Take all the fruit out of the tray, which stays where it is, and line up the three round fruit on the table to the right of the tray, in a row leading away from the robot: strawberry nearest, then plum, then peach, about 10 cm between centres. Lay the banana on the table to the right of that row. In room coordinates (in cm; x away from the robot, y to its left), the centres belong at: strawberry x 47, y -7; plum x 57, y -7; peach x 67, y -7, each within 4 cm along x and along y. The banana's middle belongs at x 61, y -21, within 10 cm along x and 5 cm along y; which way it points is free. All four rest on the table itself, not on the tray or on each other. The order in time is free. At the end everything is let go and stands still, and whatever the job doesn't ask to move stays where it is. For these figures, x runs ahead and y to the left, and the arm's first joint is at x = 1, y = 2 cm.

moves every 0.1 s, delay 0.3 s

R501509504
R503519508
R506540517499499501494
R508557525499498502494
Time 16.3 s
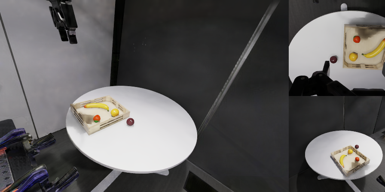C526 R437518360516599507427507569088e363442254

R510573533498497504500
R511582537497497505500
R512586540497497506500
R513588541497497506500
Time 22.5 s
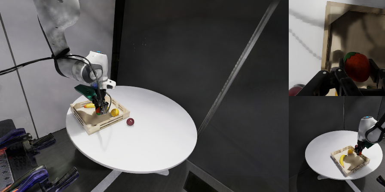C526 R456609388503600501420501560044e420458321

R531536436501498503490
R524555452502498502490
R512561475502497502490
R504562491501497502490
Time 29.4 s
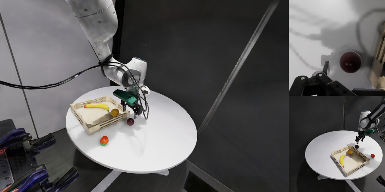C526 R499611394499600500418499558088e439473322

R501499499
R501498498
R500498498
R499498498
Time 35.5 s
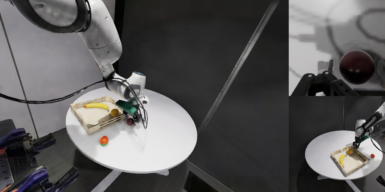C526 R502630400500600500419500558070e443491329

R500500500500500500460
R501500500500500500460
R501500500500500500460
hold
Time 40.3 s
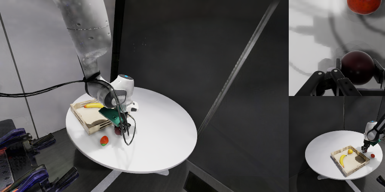C526 R487630376500600500419500559054e440475321

R499499499499500500506
hold
hold
hold
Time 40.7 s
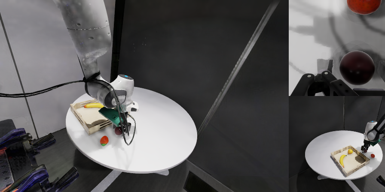C526 R487630376500600500419500559076e440475321

hold
hold
hold
hold
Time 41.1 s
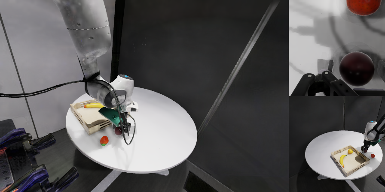C526 R487630376500600499419500559075e440475322

R500489500
R500479500
R498458505501500501508
R495440509501500501508
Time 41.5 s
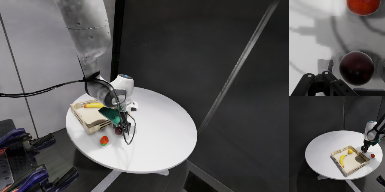C526 R487630376500600499419500559075e439474321

R485439531501500501506
R476445551
R468466571
R466486585
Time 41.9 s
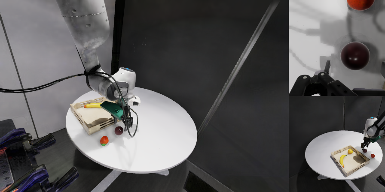C526 R489617379501600498419502558083e435469320

R469506588
R475520587501501503500
R484527571501501503500
R492530556502501503500
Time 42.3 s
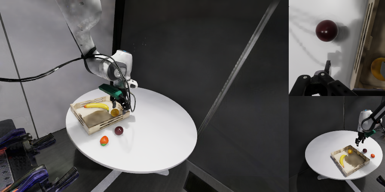C526 R480605396502600498419503558083e429465322

R500525536502501503500
R504519521502502503500
R505513513501502502500
R504509509501501502500
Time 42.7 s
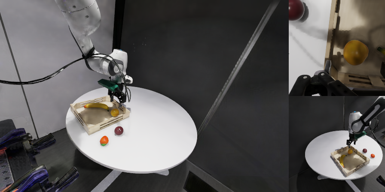C526 R473609416502600498418502558083e427473332

R503507508
R502507507
R501507506
R500507505
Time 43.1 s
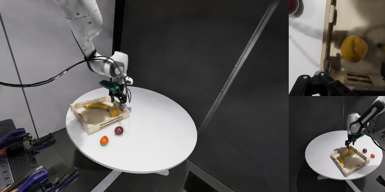C526 R474611417501600498419502558083e428476334

R499504503
R499501502
hold
R499497500
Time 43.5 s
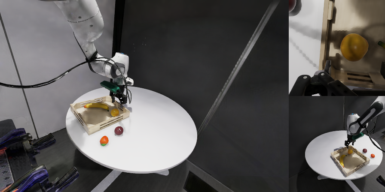C526 R474612419501600499419501559083e428478334

R499498500
R499498499
R499499498
R499499498
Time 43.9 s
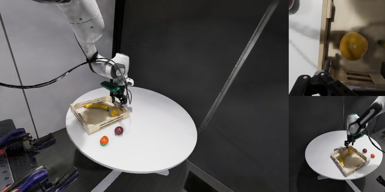C526 R474613419500600499419501559083e429478335

R499499498
R499499498
R499499499
R499499499
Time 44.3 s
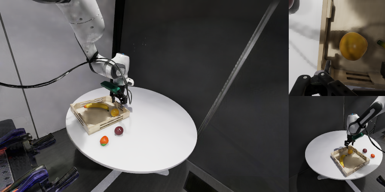C526 R474613419499600499419500558083e429479335

R499499499
R499499498
R499499498
R499499498
R499499498
R499510500
R499522502
R496536498
R493549494
R494547495
R497540497502501498500
R502526500503501497500
R505514504503501497500
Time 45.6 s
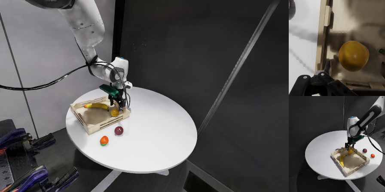C526 R471622416497600497419499558083e430482336

R507507505502501497500
R507505505502501497500
R507505505502501497500
R507504505502501497500
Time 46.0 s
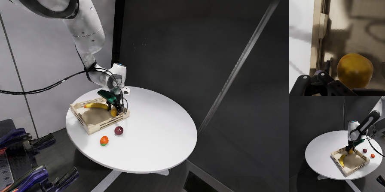C526 R470627415497600498419499558083e431485337

R505505504502500497460
R503505503501500498460
R501505502500500498460
R500503501499500499460
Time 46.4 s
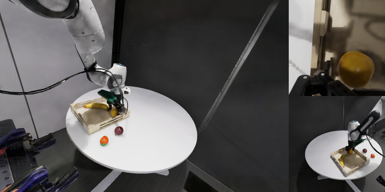C526 R471627416498600500419499559080e431485337

R501501501499500499460
R501501501499500499460
R501501500500500500460
R501501500500500500460
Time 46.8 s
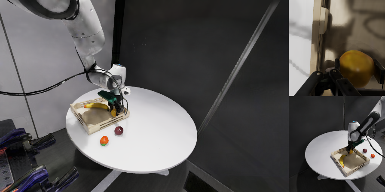C526 R471628416499600500419499558057e431485337

hold
hold
hold
hold
R503493504
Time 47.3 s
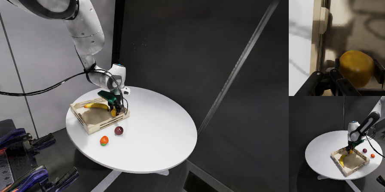C526 R471628416499600500419500558057e431485338

R505484507
R507463508
R508444506
R517435490
R526432476
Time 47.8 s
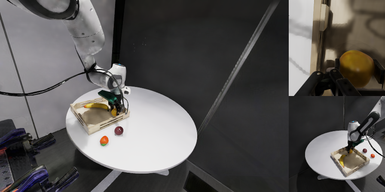C526 R472627417500600501419500558057e430485337

R540448457498500502490
R548466443498499503490
R549493438498498504490
R547512439499497504490
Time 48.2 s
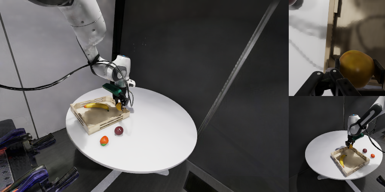C526 R481613418502600501420501560057e431479334

R531534454499497504490
R519550470500497504490
R506552489501496503490
R500547501502496502490
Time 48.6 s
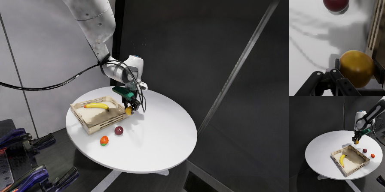C526 R500612398501600499421502561057e438478326

R499531507502496501490
R502518508502497500490
R503505508501497500490
R503500507501497500490
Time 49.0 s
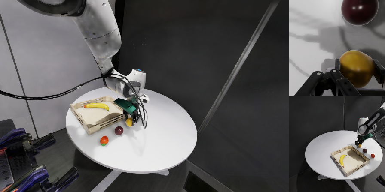C526 R501626394499600498421500561057e442484326

R501500505501497500490
R500500504
R500500503
R500500503
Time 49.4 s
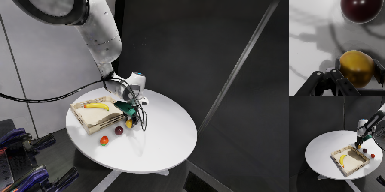C526 R502629395499600499421500561056e443488327

R500500503
R500500502
hold
R499500501500500501522
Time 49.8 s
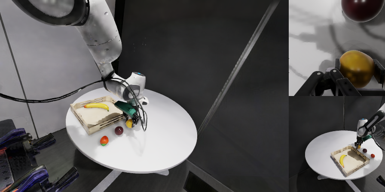C526 R502629395500600499419500559056e443488327

R499500500500501501522
R499500500500501500522
R500499499500500500515
R501497500500500500506
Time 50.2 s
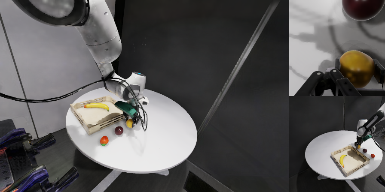C526 R502629396499600500419500558063e443488328

R501497500
R500497500
R500498499
R499498499
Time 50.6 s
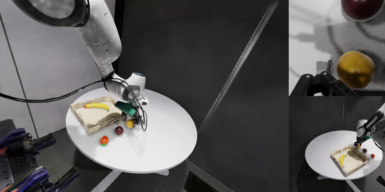C526 R502630396499600500419500559078e443488328

R499498499
R499498499
R499498499
R499488499
R499477499
R495456501500502500500
R488438501499505501500
R464437510499512502500
R442442520498520502500
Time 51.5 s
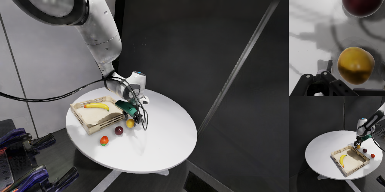C526 R503626397501600501419500559078e442485327

R422462529498528502500
R410480534497533502500
R409494534497537501500
R414500533497540501500
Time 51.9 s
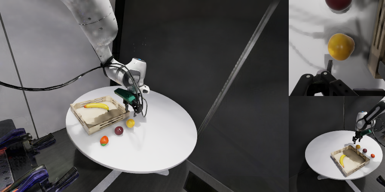C526 R497610404500600503426498567078e436477327

R419504533497540500500
R423505534498540499500
R429509534498536499500
R433513533499532499500
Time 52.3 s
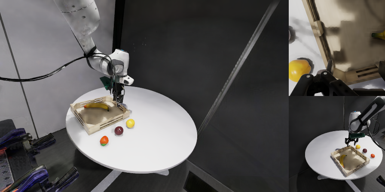C526 R470607418498600501453498588078e423472334

R450515527499524499500
R466516522499517499500
R486513514500511499500
R499510507500508499500
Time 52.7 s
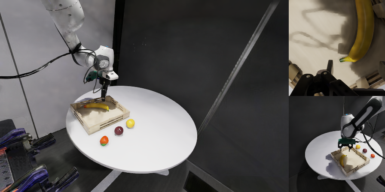C526 R443609430498600500486500599078e411473341

R505508503500506499500
R506506502500505499500
R503506503500504499500
R501506503500503499500
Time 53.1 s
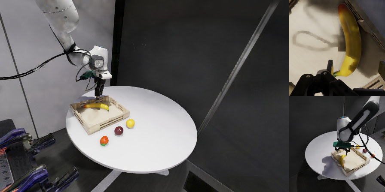C526 R439611433499600500492500600078e408475343

R500506503
R500504502
R500502502
hold
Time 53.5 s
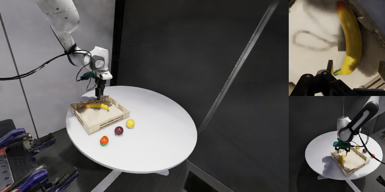C526 R440611433499600500495500600078e408475344

hold
R502499499
R502499498
R502499498
